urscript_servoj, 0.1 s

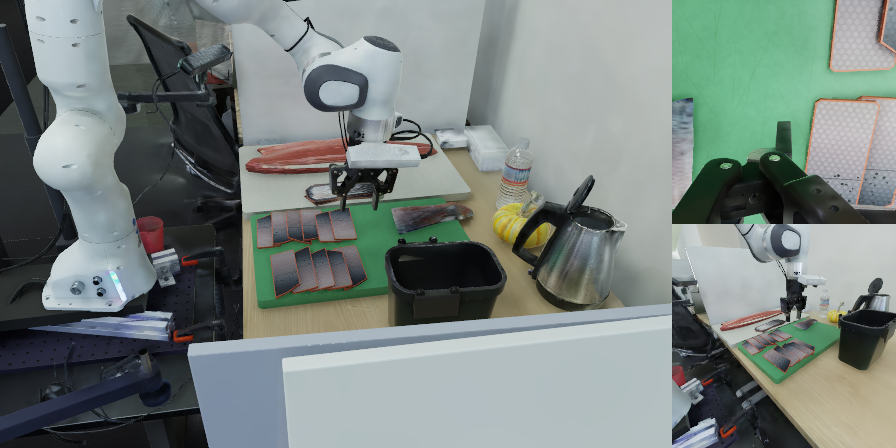R joints -6 6 5 -130 2 131 -96, 506 -14 118, -9 0 -100, -100 -3 9, 66. Camera 285 -944 741, 15 81 -57, 98 -18 0
servoj([-0.1105, 0.0978, 0.0812, -2.2656, 0.0321, 2.2836, -1.6704])
rq_move(63)

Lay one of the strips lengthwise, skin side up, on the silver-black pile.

servoj([-0.0782, 0.1088, 0.1025, -2.2960, 0.0333, 2.3216, -1.5834])
rq_move(64)
